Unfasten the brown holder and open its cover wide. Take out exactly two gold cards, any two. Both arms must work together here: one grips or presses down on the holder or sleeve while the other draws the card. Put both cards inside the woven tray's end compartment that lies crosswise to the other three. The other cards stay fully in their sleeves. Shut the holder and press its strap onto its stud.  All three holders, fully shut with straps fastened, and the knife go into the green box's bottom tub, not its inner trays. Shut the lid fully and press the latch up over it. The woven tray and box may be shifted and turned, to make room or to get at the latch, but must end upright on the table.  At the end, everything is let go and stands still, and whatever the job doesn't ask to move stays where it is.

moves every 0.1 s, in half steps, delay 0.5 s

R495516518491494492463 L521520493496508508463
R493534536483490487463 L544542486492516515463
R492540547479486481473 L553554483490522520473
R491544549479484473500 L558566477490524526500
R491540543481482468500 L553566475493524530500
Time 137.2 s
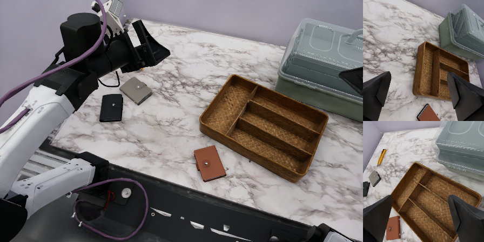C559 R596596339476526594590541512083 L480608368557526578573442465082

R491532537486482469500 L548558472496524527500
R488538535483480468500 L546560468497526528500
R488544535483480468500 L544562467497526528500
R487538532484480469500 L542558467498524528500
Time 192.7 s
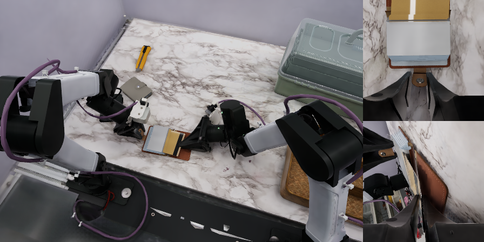C559 R500672335411542519540591488003 L467670341572567484478500402020

R579438479496502480500
R575460480494500481500
R576474482492500482500
R579472485496500482500
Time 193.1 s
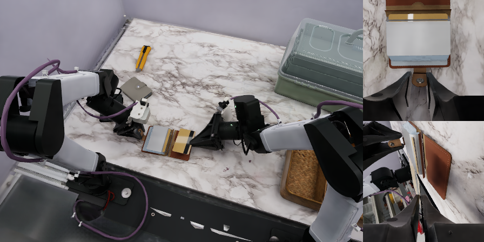C559 R510659334413544522542590489002 L467670341572567484478499402020

R582468486499500485500
R558470492503498491500
R558470492505496490500
R562472490505496490500
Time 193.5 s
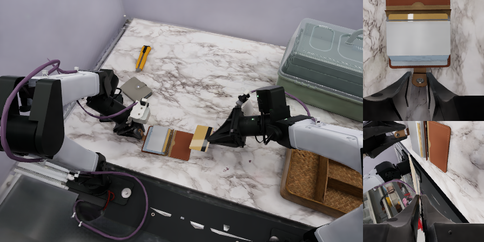C559 R523652330418554522551584483002 L467670341572567484478499402020

R577468492505498488500
R561468499508498491500
R561470495505496490500
R564474490505496488500
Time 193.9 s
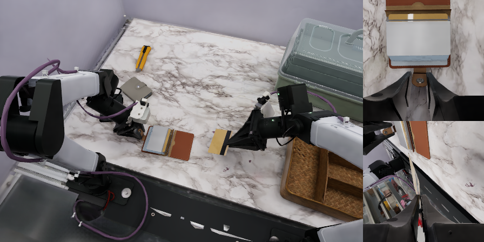C559 R534651327423560522556580479002 L467670341572567484478499402020

R580474489504498486500
R566476497506500487500
R568476495506498486500
R571480492503496484500
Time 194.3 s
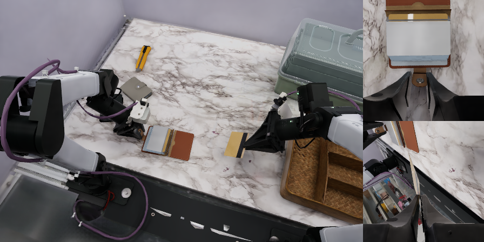C559 R545648324427565521561576477002 L467670341572567484478500402020

R587480489502498480500
R574484495503498482500
R572490489500496481500
R575494486498496480500
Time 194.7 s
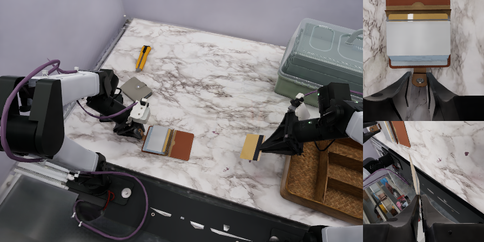C559 R556646321430568521563573474002 L467670341572567484478500402020

R592494485497498478500
R576498494496500482500
R570518490493496477500
R569538486489494472500
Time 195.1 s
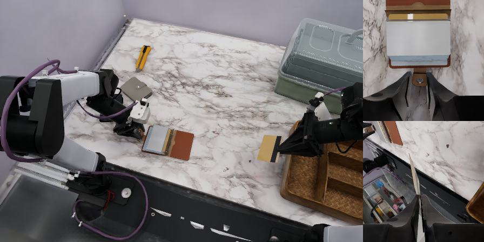C559 R567643319434572522567569474002 L467670341572567484478500402020

R566540489489496472500
R567554493490498470500
R559564494488498470500
R546558498490498476500
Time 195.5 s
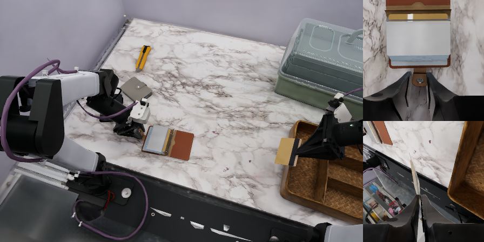C559 R577642316440577524571564472002 L467670341572567484478500402020

R536564501492498482500
R532560509496498487500
R527558512499500490500
R525554513499500490500
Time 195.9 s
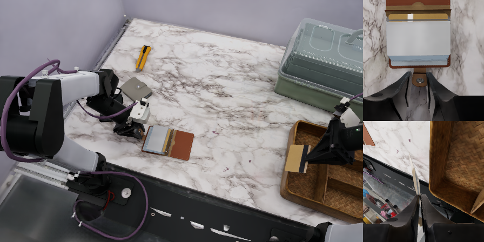C559 R584647313449584519579555471002 L467670341572567484478500402020

R526554515501500489500
R528550514500500487500
R528548516500500487500
R530548515500500487500
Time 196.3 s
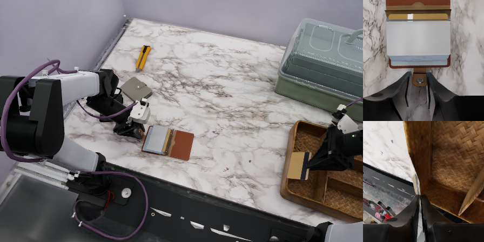C559 R585653311452586516581551470002 L467670341572567484478500402020

R530550515499500485500
R530552515499500485500
R530550515499498484500
R532546515499498484500
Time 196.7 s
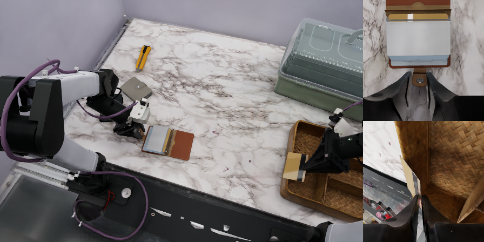C559 R585657311450585516580553470004 L467670341572567484478500402020

R532542513499498484500
R532540513499498484500
R532540513499498484500
R532540513499498484500
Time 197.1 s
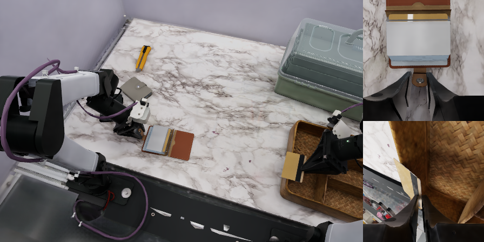C559 R585658311449585517579553470005 L467670341572567484478500402020

R532538513499498484500
R532538513499498484500
R532538513499498484500
R532538513499498484500
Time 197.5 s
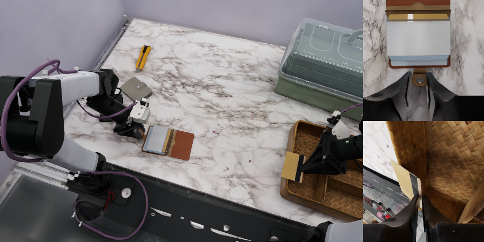C559 R585659311449584517579554470005 L467670341572567484478500402020

R531528511499498484500
R530518509497498484500
R532510507497498484500
R533502506499498484500
R539502504499498484500
R546502506499498484500
R547502508499498484500
R541502510499498485500
R533504510499498485500
R529508512500498487500
R528508514500498487500
